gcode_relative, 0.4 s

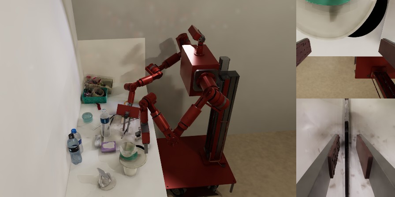R 505 117 17, 23 55 -80, 92 -40 0, 22. L 393 410 135, -3 0 -100, 0 -100 0, 94. Camera 500 1558 1260, -9 -82 -56, -99 11 0

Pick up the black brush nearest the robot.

T1 G91 G1 X-0.1 Y0.5 Z0.1 A0.0 B0.4 C0.1 S0.0
